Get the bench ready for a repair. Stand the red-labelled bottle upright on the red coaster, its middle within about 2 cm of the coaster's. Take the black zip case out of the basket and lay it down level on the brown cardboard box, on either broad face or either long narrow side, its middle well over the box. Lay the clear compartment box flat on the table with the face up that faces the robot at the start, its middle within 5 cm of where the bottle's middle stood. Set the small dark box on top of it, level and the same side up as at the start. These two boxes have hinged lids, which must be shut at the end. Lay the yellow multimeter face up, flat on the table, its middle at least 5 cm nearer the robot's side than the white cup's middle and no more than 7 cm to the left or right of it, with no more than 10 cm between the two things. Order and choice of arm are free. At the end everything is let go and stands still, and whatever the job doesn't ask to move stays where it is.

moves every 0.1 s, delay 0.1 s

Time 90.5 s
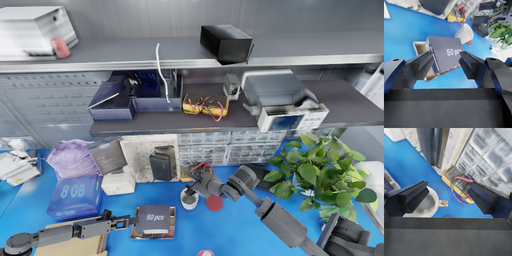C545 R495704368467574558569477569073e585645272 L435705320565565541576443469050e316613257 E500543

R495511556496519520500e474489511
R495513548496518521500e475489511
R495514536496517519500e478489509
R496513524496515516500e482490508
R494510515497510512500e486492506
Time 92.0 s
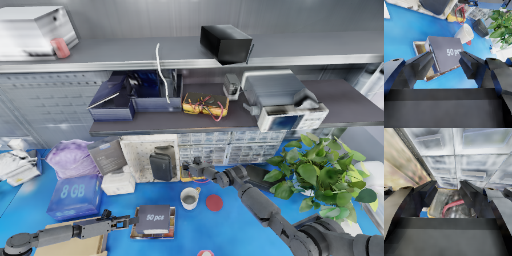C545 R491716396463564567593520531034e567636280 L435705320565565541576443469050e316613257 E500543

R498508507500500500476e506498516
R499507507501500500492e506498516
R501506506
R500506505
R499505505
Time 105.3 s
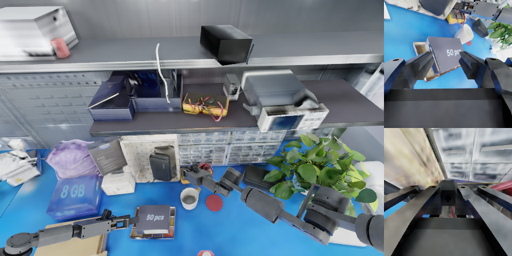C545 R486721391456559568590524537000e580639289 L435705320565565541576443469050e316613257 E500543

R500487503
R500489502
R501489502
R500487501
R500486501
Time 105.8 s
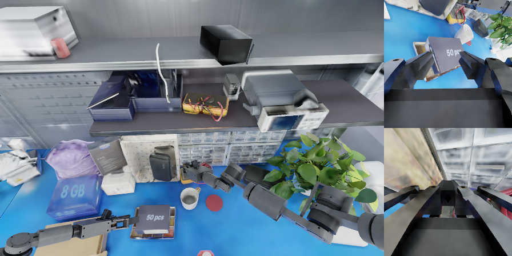C545 R486715393456560567590524537000e583639290 L435705320565565541576443469050e316613257 E500543

R500489501e507499506
R501495501e505499506
hold
hold
hold
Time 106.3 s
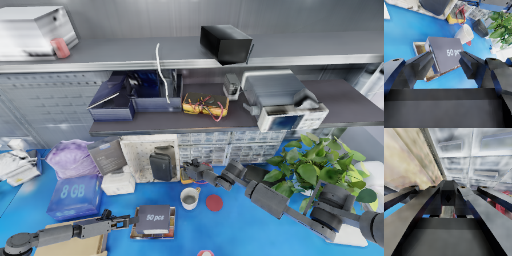C545 R486712392456560567590524537000e585639292 L435705320565565541576443469050e316613257 E500543

R499505503
R498510507
R497511508
R496509508
R498510507
R498511507
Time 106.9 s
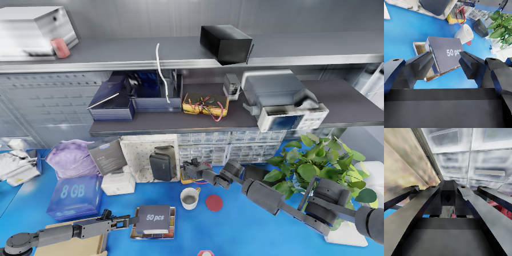C545 R486716396457560567590524537000e582637294 L435705320565565541576443469050e316613257 E500543

R498512507
R498507505
R498506504
R499509504
R499508503
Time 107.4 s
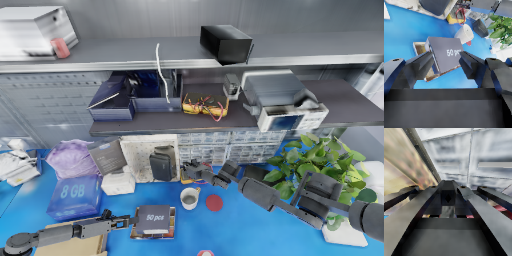C545 R485722399457560567590524537000e576634297 L435705320565565541576443469050e316613257 E500543

R499506503
R499504500
R499504497
R501504493
R502503491
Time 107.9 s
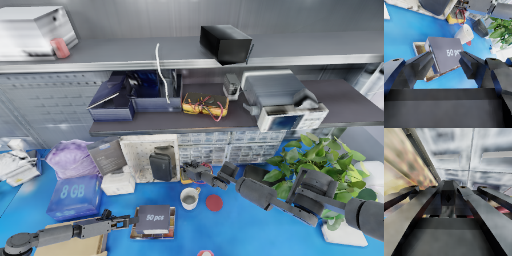C545 R485724399456559568590524537000e573632298 L435705320565565541576443469050e316613257 E500543

R503503491
R503503490
R504503490
R504502490
R504502490
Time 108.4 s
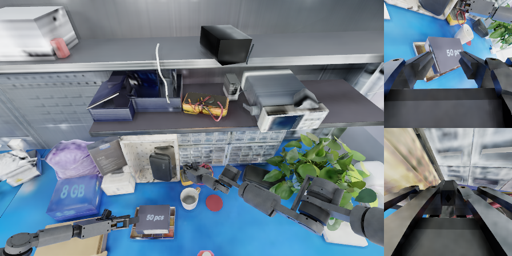C545 R485723396456558568589524538000e577636294 L435705320565565541576443469050e316613257 E500543

R505503489
R503497495
R501492501e509500507
R501489504e509499509
R500487506
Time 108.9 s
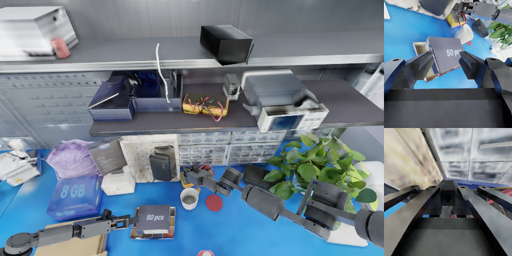C545 R487722392456560567590524537000e581638292 L435705320565565541576443469050e316613257 E500543

R500489505
R499487503
R500487500
R501487499
R501487500
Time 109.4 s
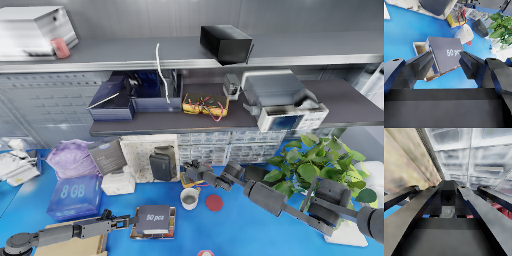C545 R486715394456559567590524537000e584638294 L435705320565565541576443469050e316613257 E500543

R501493500
hold
hold
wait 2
Re499500499
R502499500503499498500e500502496
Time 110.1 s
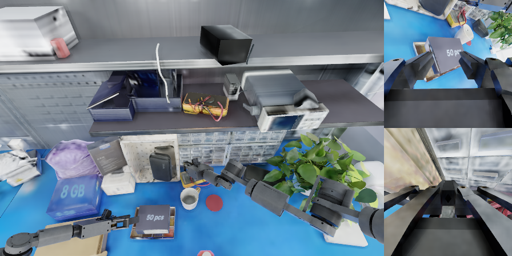C545 R487713394456560567590524537000e586639294 L435705320565565541576443469050e316613257 E500543

R505498500506498497500e503504492
R507496500509497496500e506507488
R509494499511496494500e508508485
R511492498513494493500e509509482
R512490496514493492500e511510478
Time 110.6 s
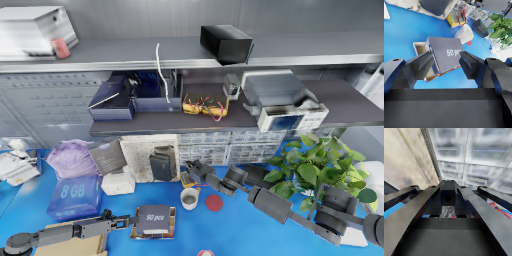C545 R489711393457554573589512544000e588641289 L435705320565565541576443469050e316613257 E500543

R513489494515493491500e511510476
R512486492516493491500e511510475
R512486491517493490500e512509474
R512486488517492490500e512508474
R511486486516492488500e512507473
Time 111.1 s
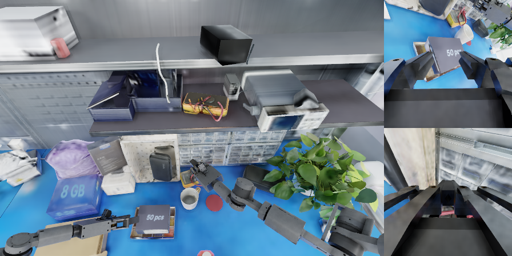C545 R496703390453536581581481556000e595646276 L435705320565565541576443469050e316613257 E500543

R512488485515493488500e511506474
R510489485513493489500e511505476
R509490486512493489500e509503478
R508493487510495492500e508502481
R507495489508496493500e507502484
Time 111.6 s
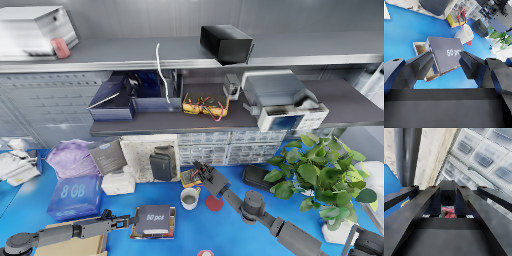C545 R500696383449526582567453557000e600649264 L435705320565565541576443469050e316613257 E500543

R505496492506496493500e505501488
R503499494503498496500e503501493
R502500498e501500497
hold
hold
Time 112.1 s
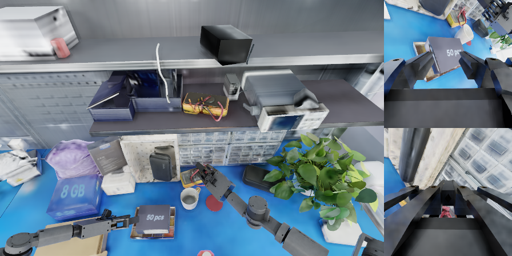C545 R503695380447523582560442555000e602649259 L435705320565565541576443469050e316613257 E500543

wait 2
R500498502e500500501
R498493506503498499500e499500502
R495488510505495498500e496500504
R494484513508492495500e494499505
R493484515508491494500e494499507
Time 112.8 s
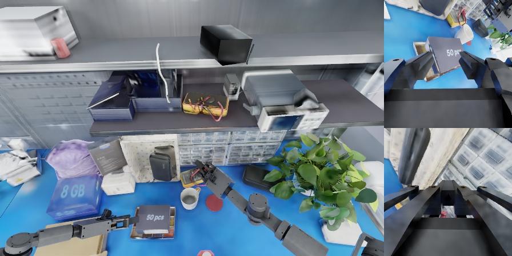C545 R501691382443520580556438555000e601649260 L435705320565565541576443469050e316613257 E500543

R494486516508490491500e491498509
R496492515509488488500e490498509
R501501513505488488500e490497511
R507510511502489487500e490497512
R513521508502488483500e490497512
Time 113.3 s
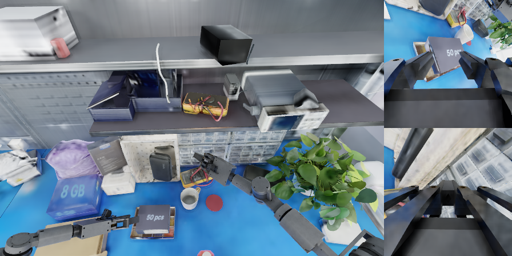C545 R500688389431523569531423556000e597648265 L435705320565565541576443469050e316613257 E500543

R520529505498490483500e490496512
R527535501495491482500e491496512
R532539497493492482500e492496512
R538540494491494483500e492496511
R539538490490495485500e493496510
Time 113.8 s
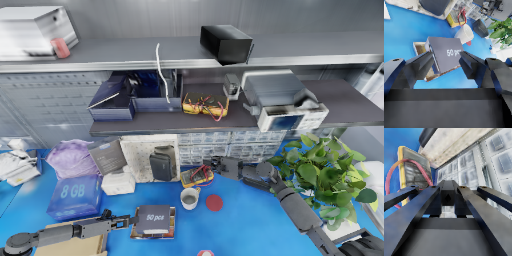C545 R514705390432550554494423564000e592646271 L435705320565565541576443469050e316613257 E500543

R536532488490496488500e495497509
R532527488491497490500e496497507
R524519490494499492500e496498505
R514510494496500496500e498499502
R505504498e499499502
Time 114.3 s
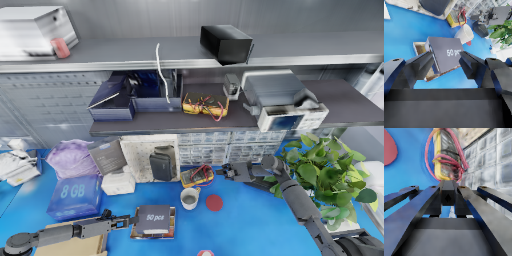C545 R530720384441570541477437574000e590645275 L435705320565565541576443469050e317613257 E500543

hold
hold
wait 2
L503499504e502502502
L510495515501494498500e508510500
L518489529501486495500e517520496
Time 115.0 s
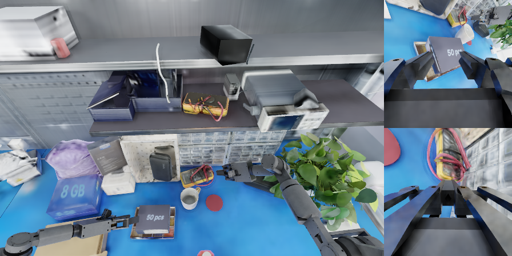C545 R531720384441570540477437574000e589644275 L435705321564565542577443471050e318614257 E500543

L524483540502482493500e527529493
L525477548500477490500e535534492
L525473552499473488500e544538491
L520472549498470487500e551538491
L516470544496468485500e558537490
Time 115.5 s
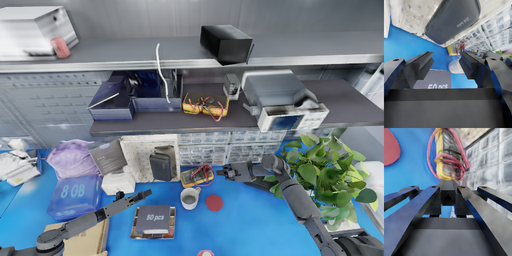C545 R531720384441570540477437574000e589644275 L445696342553556564573432498050e332628254 E500543

L512472536493468484500e562533490
L508477526491469484500e564528491
L505482515491471485500e563521492
L505487506490474486500e560515492
L505490499490477488500e555510493
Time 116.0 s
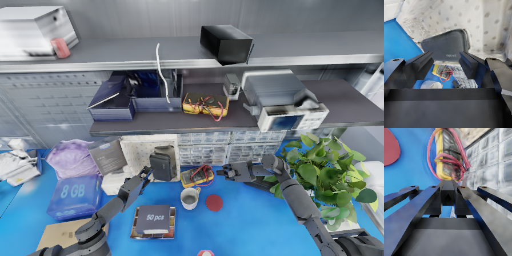C545 R531720384441570540477437574000e589644275 L450682359522555580535418546050e366645249 E500543

L504493495491481490500e546506494
L504496493493487492500e534503495
L504498495496493495500e519501497
L502499498498497498500e508501500
hold
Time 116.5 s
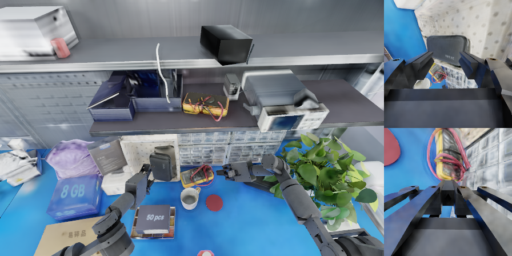C545 R531720384441570540477437574000e589644275 L451680357510563577509422562050e385647246 E500543

hold
hold
hold
L501502506499500500524
L503504511498500501524
L504504513497500501518
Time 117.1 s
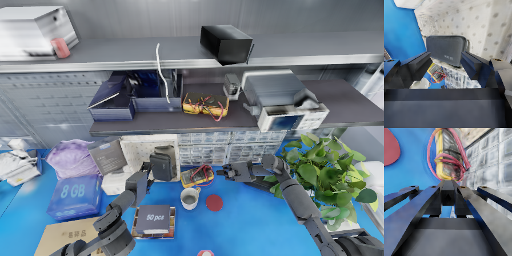C545 R531720384441570540477437574000e589644275 L452680359510563577508423563063e386647248 E500543

L504504513497501500500e496500529
L504504513498501500500e493499531
L503504514498500501500
L503504514497500500500
L503502509
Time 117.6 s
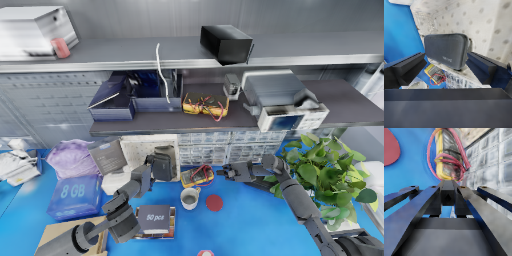C545 R531720384441570540477437574000e589644275 L453682366510567573509426567074e387647260 E500543

L502502509e498498518
L503502512498500501500e498497522
L502502515
L503502514
L503503514498500500500
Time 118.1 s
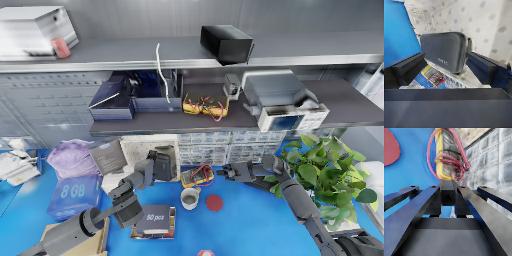C545 R531720384441570540477437574000e589644275 L454683372509569571509428569074e388646269 E500543

L503503514
L504502514499500500500
L503501509e499496516
L502501510e497496516
L502502513
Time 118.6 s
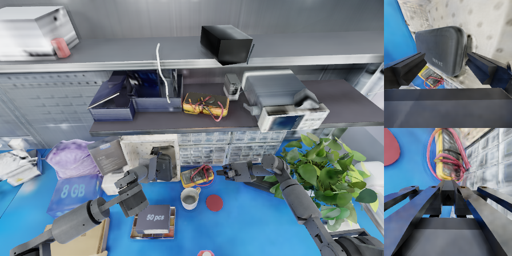C545 R531720384441570540477437574000e589644275 L456685378509571569510430571074e389645276 E500543

L502502514
L502502513
L502505511
L502508510
L500506499499501499500
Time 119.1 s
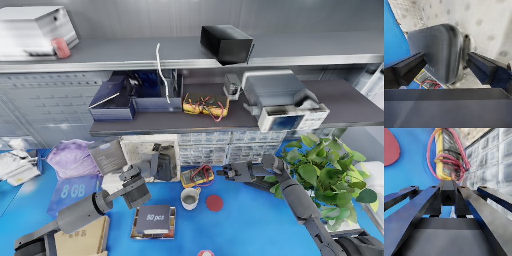C545 R531720384441570540477437574000e589644275 L457687384509571569510430571074e390643280 E500543

L499503490498502498500
L498503489498502498500
L498502490
L498501490499501499500
L498501490498502498500
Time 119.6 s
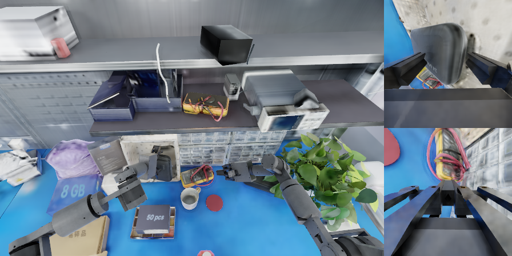C545 R531720384441570540477437574000e589644275 L457688381513572568510431572074e387644278 E500543

L499502491
L499502492
L498501493499501499500
L499501493
L499501494
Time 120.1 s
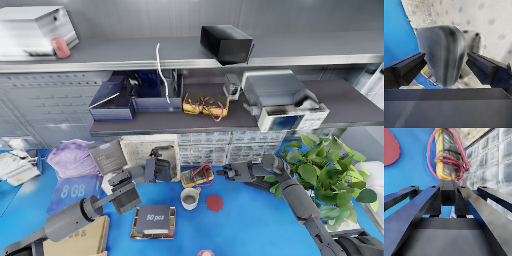C545 R531720384441570540477437574000e589644275 L457689377516573566510432573074e384645276 E500543

L499501494499501499500
L499500495
L499500496
L500500497
L500501497500501499500
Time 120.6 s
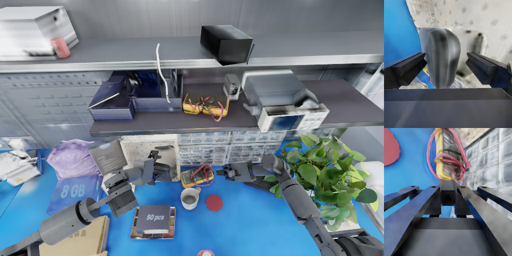C545 R531720384441570540477437574000e589644275 L456689374518574565509433574074e382645274 E500543

L499501496
L499501496
L500500496499501500500
L500500497
L499500497
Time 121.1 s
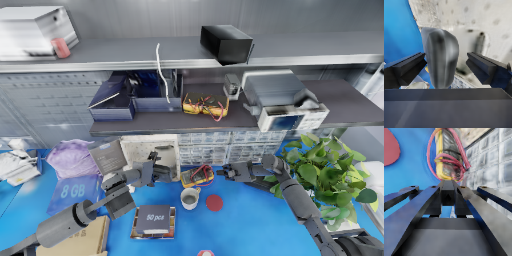C545 R531720384441570540477437574000e589644275 L456689372520574564510434574074e381645273 E500543

L499500496
L500501496500501499500
L500501497
L499501497
L499500498
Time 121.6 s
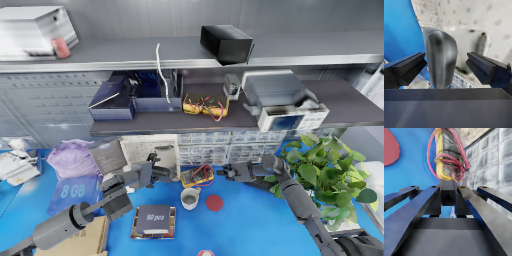C545 R531720384441570540477437574000e589644275 L455689370521574564510434574074e379645271 E500543

hold
hold
hold
L500503497497502497500
L500505495494505494500
L499506495494505494500
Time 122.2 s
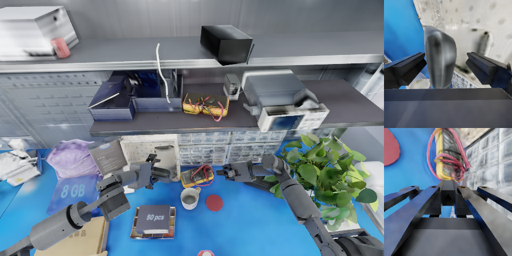C545 R531720384441570540477437574000e589644275 L455690369524576561510436576074e377645271 E500543

L500505495495504494500
L500504496496504495500
L500504496496503496500
L499503497497503496500
L499503498497503496500
